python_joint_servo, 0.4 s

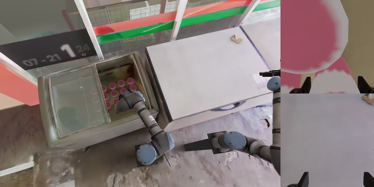R joints -115 -69 -107 -67 104 -24, 378 -554 971, 50 3 -86, 4 -100 -2, 87. L joints -68 -190 -64 -1 112 125, 647 528 63, 8 43 -90, -98 18 0, 79. Camera 3 350 1839, 38 -6 -92, -15 -99 0
right.servo_j([-2.007, -1.208, -1.868, -1.163, 1.819, -0.414])
right.gripper.move(0.087)
left.servo_j([-1.191, -3.322, -1.112, -0.015, 1.955, 2.177])
left.gripper.move(0.079)

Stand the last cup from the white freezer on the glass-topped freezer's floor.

left.servo_j([-1.191, -3.326, -1.105, -0.016, 1.959, 2.177])
left.gripper.move(0.039)
